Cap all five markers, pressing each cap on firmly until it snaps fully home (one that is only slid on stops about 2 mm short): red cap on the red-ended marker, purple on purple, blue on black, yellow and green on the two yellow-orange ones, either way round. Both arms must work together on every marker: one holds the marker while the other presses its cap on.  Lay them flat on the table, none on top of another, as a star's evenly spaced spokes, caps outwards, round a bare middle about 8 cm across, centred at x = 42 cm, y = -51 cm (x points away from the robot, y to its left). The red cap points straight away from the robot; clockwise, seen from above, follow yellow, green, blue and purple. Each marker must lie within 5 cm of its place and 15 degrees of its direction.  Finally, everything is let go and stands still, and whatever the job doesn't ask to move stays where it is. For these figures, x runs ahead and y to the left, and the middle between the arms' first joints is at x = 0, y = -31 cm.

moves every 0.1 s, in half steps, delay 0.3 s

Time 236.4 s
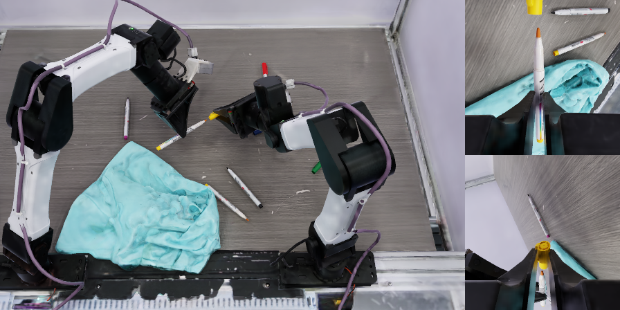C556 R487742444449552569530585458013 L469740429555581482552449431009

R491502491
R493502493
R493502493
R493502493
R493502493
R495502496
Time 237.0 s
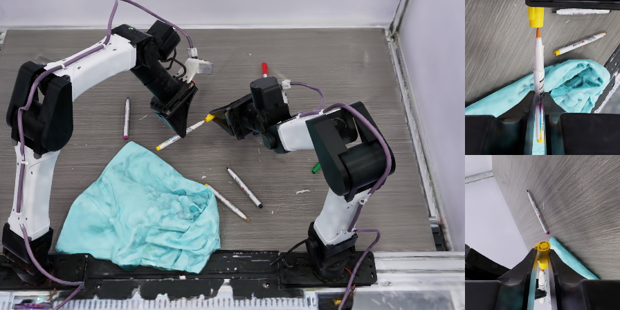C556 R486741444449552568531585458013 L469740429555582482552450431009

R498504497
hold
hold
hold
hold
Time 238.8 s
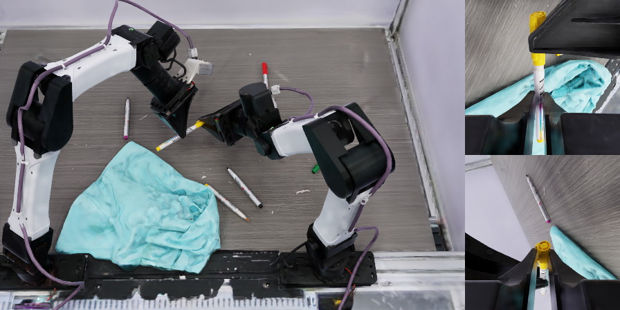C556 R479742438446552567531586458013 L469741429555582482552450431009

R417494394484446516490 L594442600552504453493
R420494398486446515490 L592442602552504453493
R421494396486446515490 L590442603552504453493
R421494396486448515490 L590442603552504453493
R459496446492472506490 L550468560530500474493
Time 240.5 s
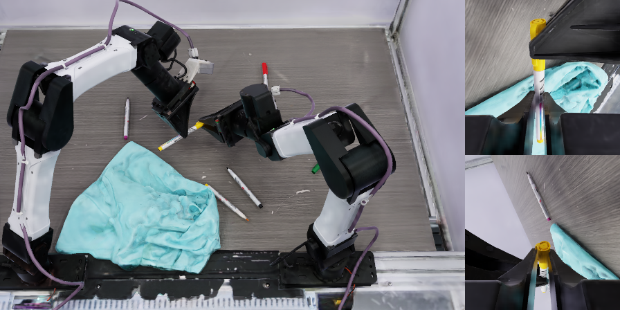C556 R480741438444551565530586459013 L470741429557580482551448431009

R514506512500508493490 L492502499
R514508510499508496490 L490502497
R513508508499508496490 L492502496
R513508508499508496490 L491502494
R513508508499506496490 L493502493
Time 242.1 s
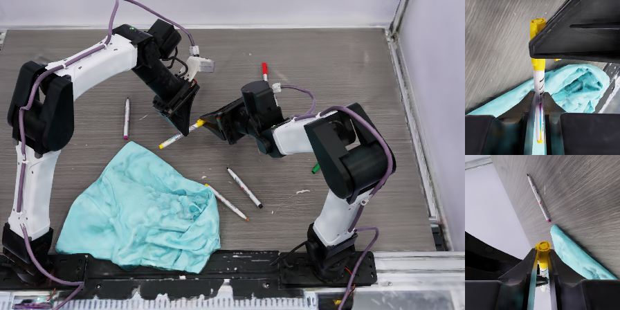C556 R480741439444551565531586459013 L471740430557580483550449430009

R494506495500506497490 L492494496497500502522
R469494478502492506490 L509482516504500492500
R468488466501484512490 L515470528508500487500
R473488455500480514490 L515460541511500485500
R507490461494482509490 L491458573517488493500
R539486475491486504490 L465466596520476503500
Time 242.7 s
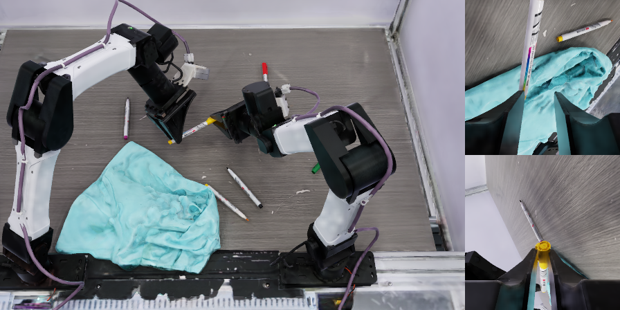C556 R487744443459556572533583455013 L464741426549584477556449434033

R565478498482492496490 L436496614522452521500
R569482507473494490490 L419522621524432534500
R563482519465494486490 L414550620526414540500
R558482530461494486490 L416562624531406544500
R562498532451496486490 L420572628539402541500
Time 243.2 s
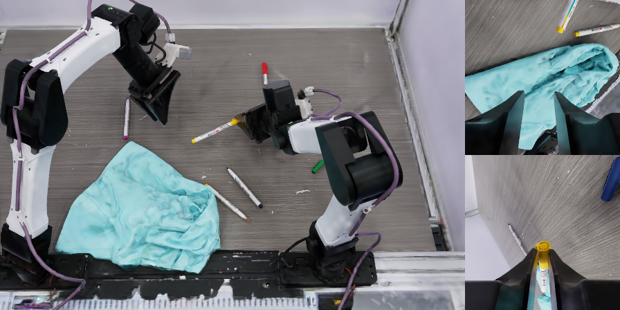C556 R507748445475566570535574443013 L452735438542590490571460442033

R566516531442498487490 L423566641548402537500
R566520531440500491490 L440570633550418526500
R563516534442500495490 L453574624547434518500
R555516532444500501490 L482564606541456505500
R548516532446500504490 L504556588535472497500
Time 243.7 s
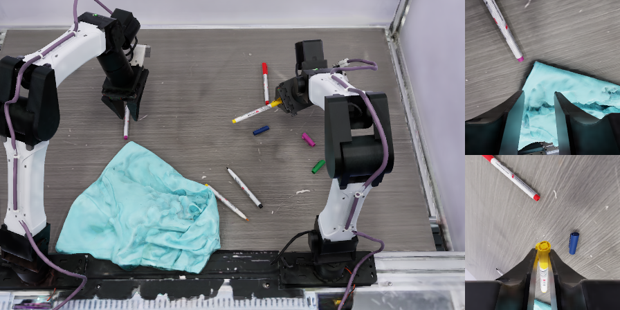C556 R531746458497586551537549421013 L431749450508599511598494484033

R538518529451500510490 L519538575529484492500
R530518528453500514490 L526522565526490489500
R519522523458498517490 L529512561526492489500
R512522524464498518490 L526508557524494488500
R498530518472498520490 L525508553522494489500
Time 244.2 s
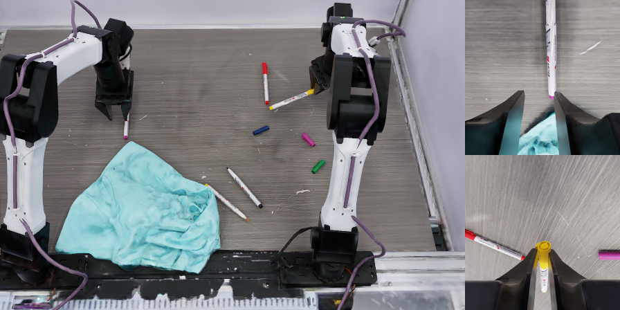C556 R554751469509597522532518407013 L426758456498598519600503499033

R487536516479496522490 L526508550522494489500
R468534510488496521490 L525508549520494490500
R454528511495494521490 L521506544517496490500
R442514512501494522490 L518502536514498492500
R437500518507494520490 L515498528513500494500
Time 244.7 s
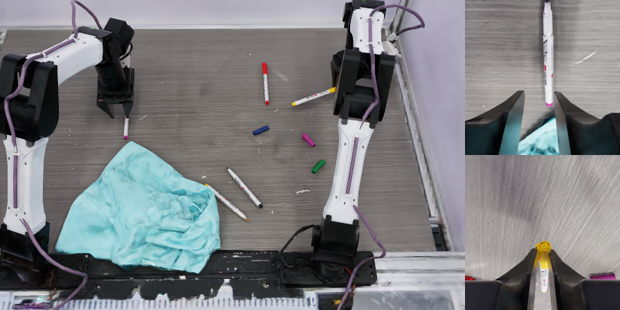C556 R567758473510599504529501404013 L427758459499597523600501501033

R438498520507496520490 L512494521509502496500
R436500521507496520490 L510494515507502495500
R436498521508496521490 L506494505
R437498522508496521490 L506496501
R441498520507496520490 L502496499
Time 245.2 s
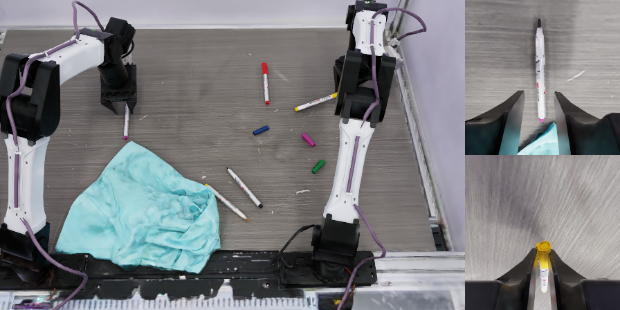C556 R567760472510600501529498404013 L428759463501596529600498503033

R445498519507498520490 L502496499
R454498515507498517490
R472496513505500514490
R489496508504502509490
R499496506503504505490
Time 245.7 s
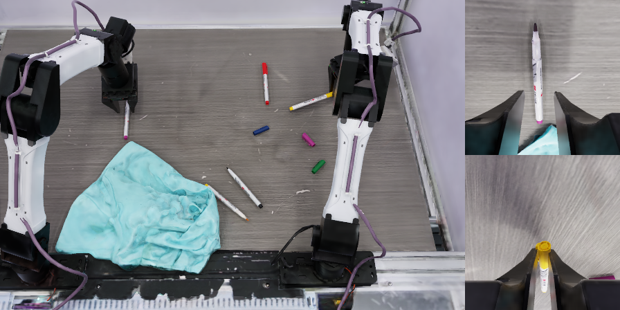C556 R561760473505600502532500405013 L429759464502596529600497503033

R504498502
R507498500
R509500499
R508500497
R505500497
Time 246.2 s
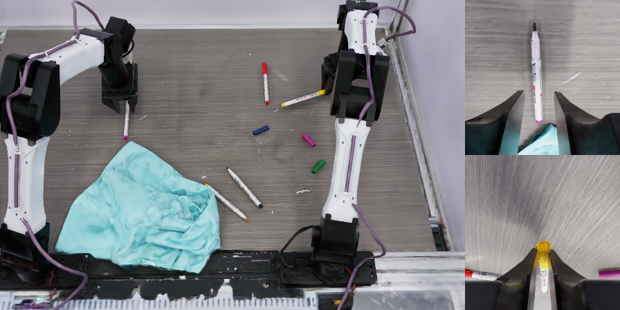C556 R559760475500600504531504405013 L429759464502596529600497503033

R499500496
R498500494
R498500494
R498496497
R498492501
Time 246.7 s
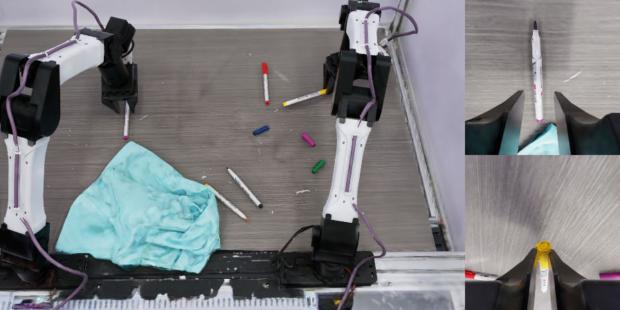C556 R560760475500600504530504405013 L429759463502596529600497502033

R500490503
R500490503
R498502501500498500490 L499512498498498501500
R499512498497498500490 L499524496495496503500
R498522497494498502490 L497536492492496503500
R498534494491498501490 L495548489489496505500
R497540492491498501490 L495550489489496505500
R497544492490498503490 L495544489491496504500
R496544491488498501490 L496536491491496504500
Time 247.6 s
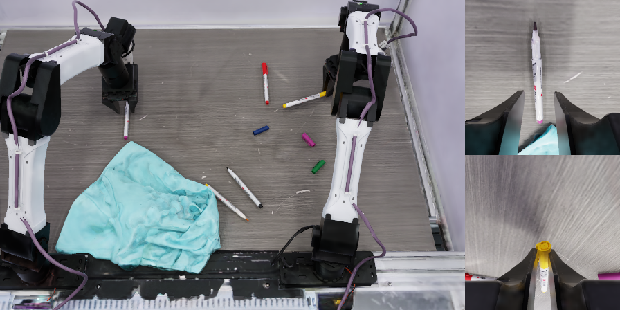C556 R560761474500600503530503405013 L429761463501596527600498502033

R497546490488498501490 L496532491492496503500
R497540492491498501490 L497532492493496505500
R498532494491498501490 L496530491493496505500
R498530494493498500518 L497524492495496503500
R498530494493498500518 L497522492495496503500
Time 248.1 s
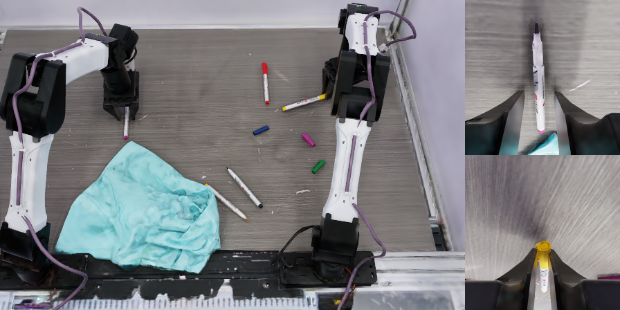C556 R560764473500600501530501405013 L428766462500597523600499502033

R498528497493498500517 L497522492495496503500
R498528494493498500500 L497522492495496503500
R497526495493500500500 L497522492495496503500
R499516498 L495522493495496503500
L495520493497496502500
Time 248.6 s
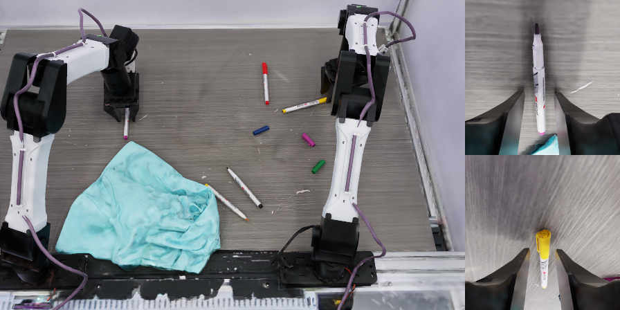C556 R559765473500600500530500405029 L428766462500597523600500502033

R503480508506500498500 L495520493497496502500
R504458512510500497500 L498520494
R503430518518500497500 L498520494
R505400524525500494500 L497520495
R499384513525494494518 L497520495
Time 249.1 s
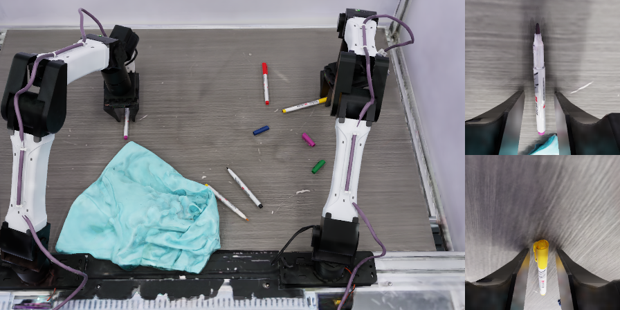C556 R559767473499600498530498405029 L428766462500597522600500503033

R493372505524488495518 L495520493
R481386477527452496514 L497520495
R470412448527416496500 L497520495
R459442429528386495500 L497520495
R454454439537368493500 L497520495
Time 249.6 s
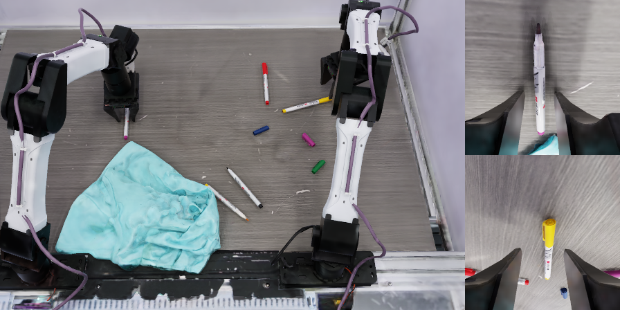C556 R560755474501600507534507406047 L428766462499598522600500504033

R458466454545360490500 L497520495
R459476460550356487500 L497520495
R462482463553354485500 L497520495
R461486466556354482500 L497520495
R461492469559358480500 L497520495
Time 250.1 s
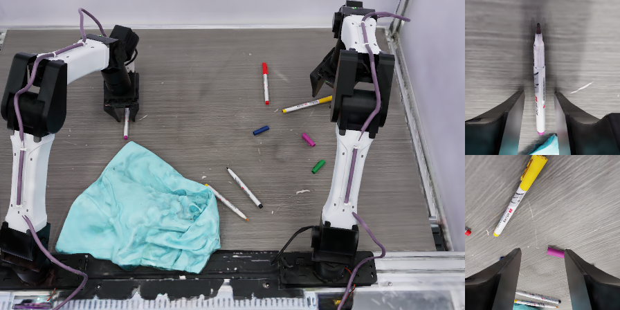C556 R552751458495599516586512450048 L428766462499598522600500504033

R460500467561360476500 L497520495
R461512476557384479500 L497520495
R466520487550404484500 L494520495
R476520507540438491500 L497520495
R483518517529462496500 L497520495
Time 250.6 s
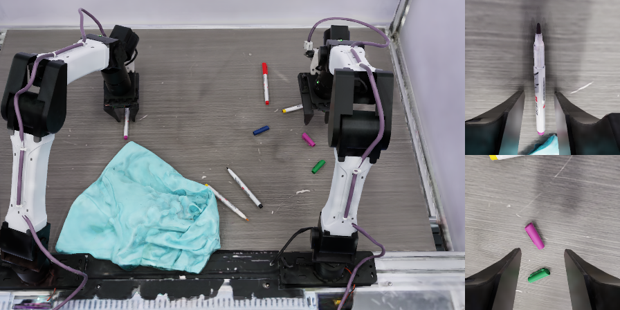C556 R545754444485594529595506529048 L428766462499598522600500504033

R489502523524478500500 L497520495
R488492521520486503500 L497520495
R489490515515490504500 L497520495
R487492506512492506500 L497520495
R488492504509492506500 L497520495
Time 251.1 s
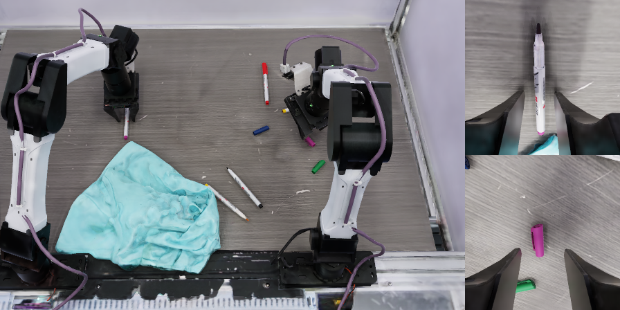C556 R543758444482591537586496552048 L428766462499598522600500504033

R488494501509492506500 L497520495
R488492501508494504500 L497520495
R492490503508496504500 L497520495
R495490506507498503500 L497520495
R498494504 L497520495
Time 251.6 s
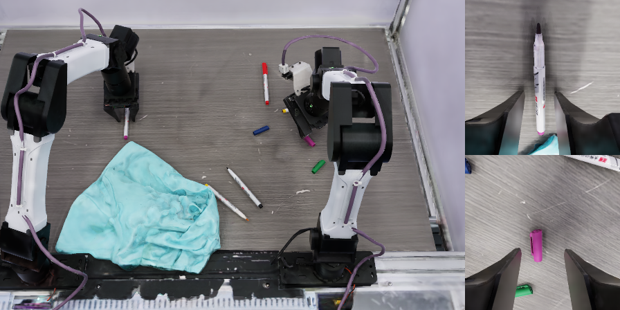C556 R542759444480590538584496554048 L428766462499598522600500504033

L497520495
R500504497 L497520495
R502502496 L497520495
L495520493
L495520496
